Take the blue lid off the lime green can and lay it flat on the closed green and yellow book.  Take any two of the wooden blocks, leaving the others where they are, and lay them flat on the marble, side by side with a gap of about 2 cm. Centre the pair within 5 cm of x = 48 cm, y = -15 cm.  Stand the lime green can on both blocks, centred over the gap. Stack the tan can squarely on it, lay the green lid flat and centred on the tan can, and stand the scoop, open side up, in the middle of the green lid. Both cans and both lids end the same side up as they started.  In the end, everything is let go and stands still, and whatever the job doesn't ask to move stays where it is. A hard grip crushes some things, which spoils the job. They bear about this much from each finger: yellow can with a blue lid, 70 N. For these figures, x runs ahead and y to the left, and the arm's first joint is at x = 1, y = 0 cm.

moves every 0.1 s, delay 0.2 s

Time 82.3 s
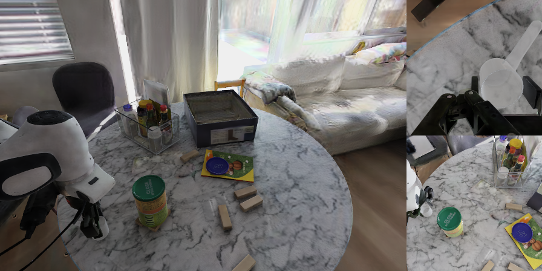C535 R430643338500600500469500595047e385484295

R499500500500500500474
R499500500500500500474
R499500500
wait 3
R499494500
R499488500
R500474500
R500461500
R502441500
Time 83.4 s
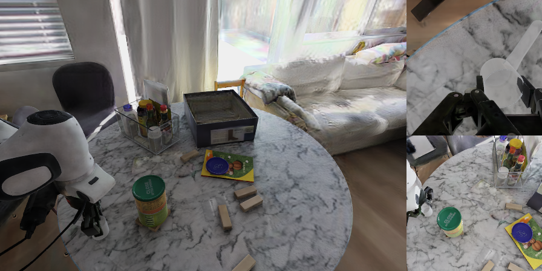C535 R431642339500600500469500595047e383483293

R504426500
R511416502
R517412504
R528419508
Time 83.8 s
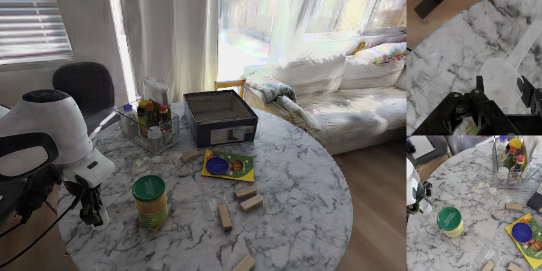C535 R434627340501600499470501595046e374480285

R538428511
R551448515500498503490
R561466518499498503490
R559488519499498504490
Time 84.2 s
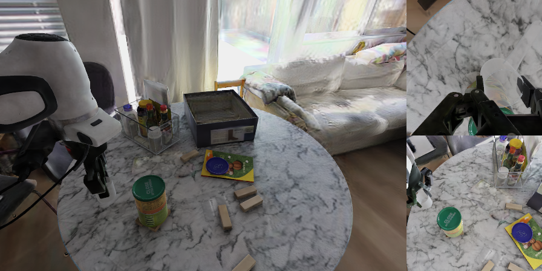C535 R447603344503600501470500595046e368478278

R555505519498498505490
R540515516498498505490
R528517514498498505490
R515511510499498504490
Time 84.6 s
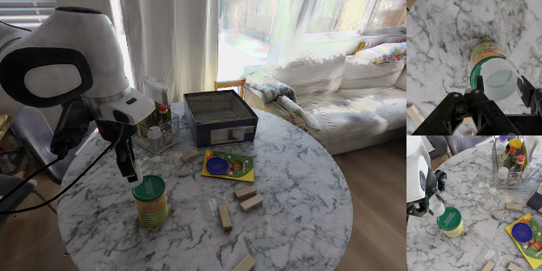C535 R461602348504600501470500595046e374479283

R507504508500498504490
R502498505500498503490
R500495504501498503490
R499495502500498503490
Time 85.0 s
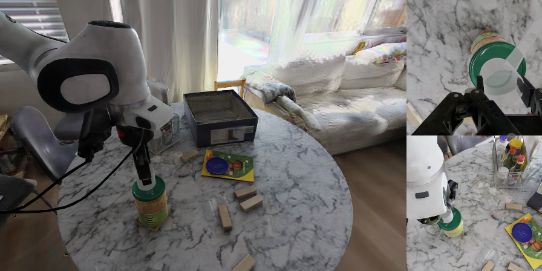C535 R466606350502600499470501595046e381481288

R498496502500498503490
R498496501
R498498501
R498499501
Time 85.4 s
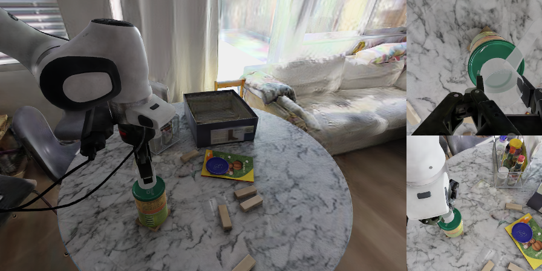C535 R466605350501600500469500595046e381481288

hold
hold
hold
hold
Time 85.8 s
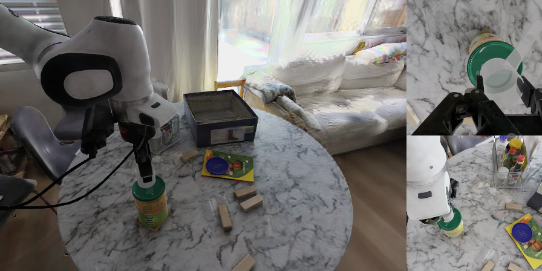C535 R465604351500600500468500595046e381481288

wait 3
R500503500
R500506499
R500508499
R500509500
R501509500
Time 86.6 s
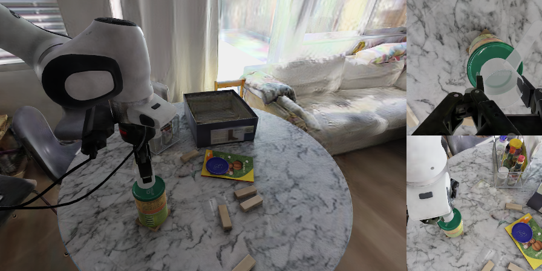C535 R465605350499600499468501595046e382481288

R501508501
R502506502
R503504502
R503502502502501498490
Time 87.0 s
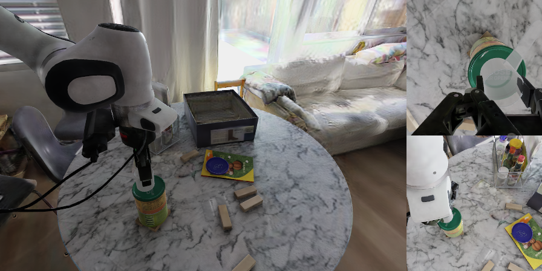C535 R464608350498600498468501595046e382482289

R503501503502501498490
R503508503502500497490
R503514503502500497490
R502518501
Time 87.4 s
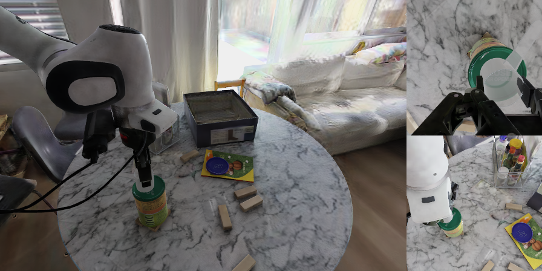C535 R465608350498600499469501595046e383482289

R500520500
R499515499
R498511498
R498511498
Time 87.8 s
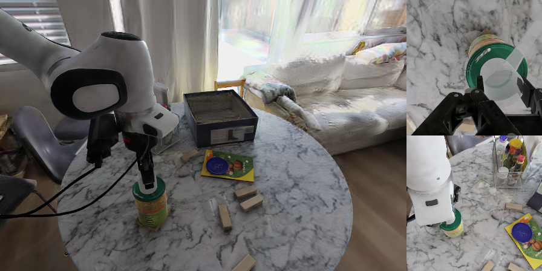C535 R466610351499600499468500595046e384482291

R497511498
R497505498
R497499498
R497498498
R497496498
R497497498501500499520
R497497498501500499520
R497497498501500499520
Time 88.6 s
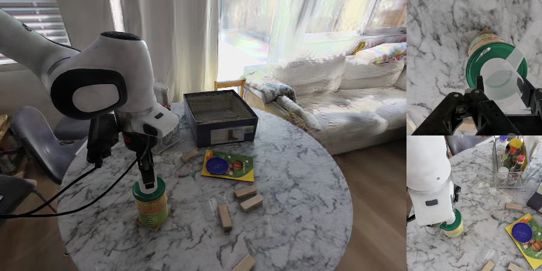C535 R466610351499600499468500595046e384482290

R497497498501500499512
R497497498
R497497498
R497497498
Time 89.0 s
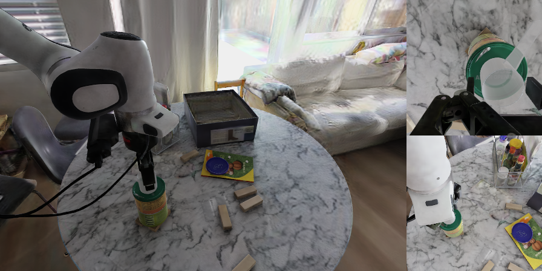C535 R466610351499600500469500595066e384482290

R497498498
R498499498
hold
hold
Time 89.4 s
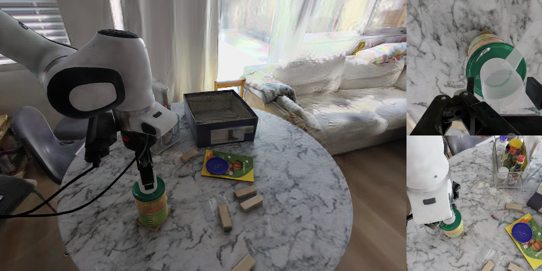C535 R465609351500600500469500595066e383482290

hold
R501495500
R501489500
R501476500
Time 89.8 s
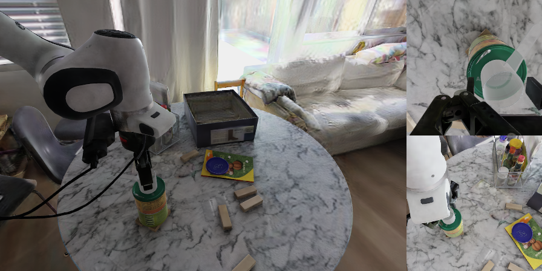C535 R465609350500600500469500595066e382481289

R500465500
R499457499499500502524
R499452498498500502524
R500457498498500502521
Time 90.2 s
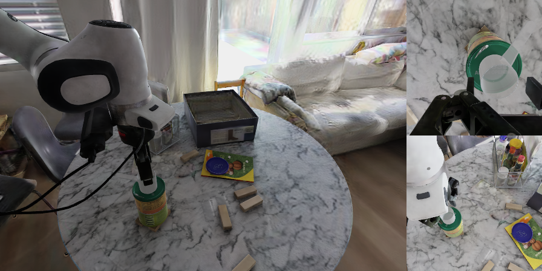C535 R465601351502600502468499595074e379480286

R500464498498500502511
R500478498497500502500
R501488498497500503500
R502495498497500503500
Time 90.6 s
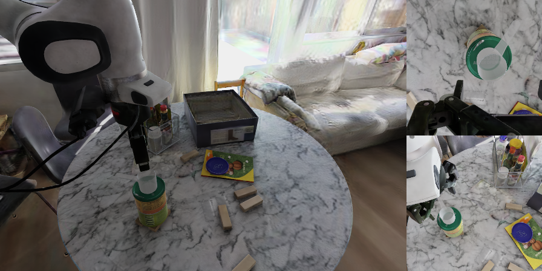C535 R465591351502600502468498595090e375479283

R502498499497500503500
R503498499497500502500
R503498499497500502500
R504499500
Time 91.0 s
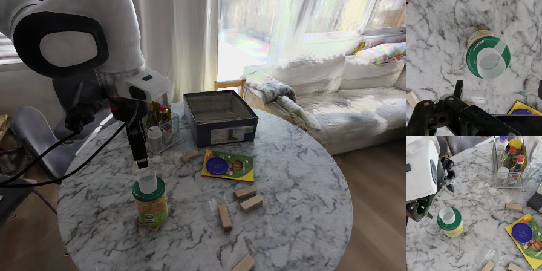C535 R464590351501600502468499595090e374479282

R504500500
R504502500
R503503500
R502502499
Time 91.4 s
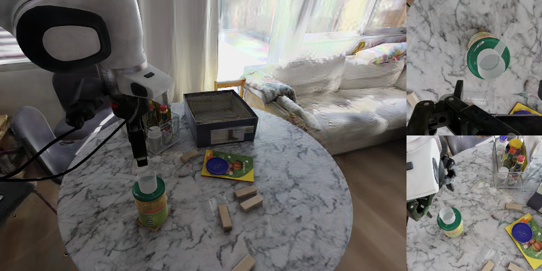C535 R465589351500600501468499595090e375479283

hold
hold
hold
hold
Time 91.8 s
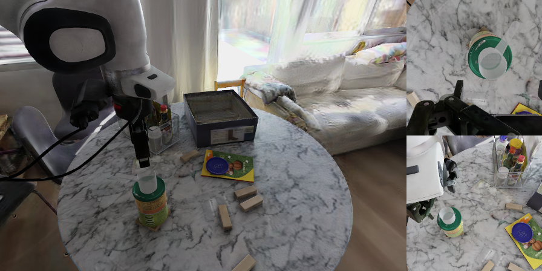C535 R465590351500600500468500595090e376479284

hold
hold
hold
hold
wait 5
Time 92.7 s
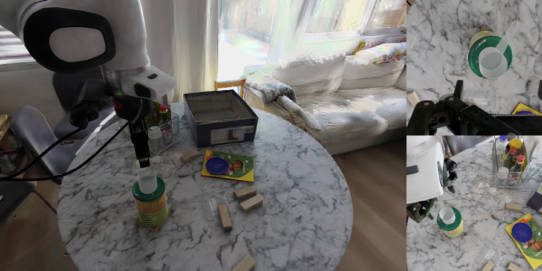C535 R465590351500600500468500595090e376479284

hold
hold
R498501499
R498501499
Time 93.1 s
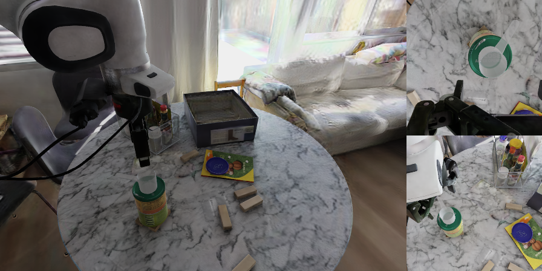C535 R465590351500600500468500595090e375479283

R499501499
R499501500
hold
hold
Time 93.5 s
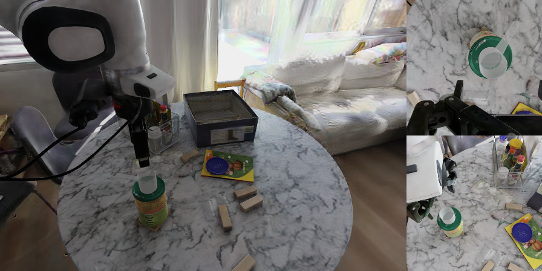C535 R465590350500600500468500595090e375479283

done
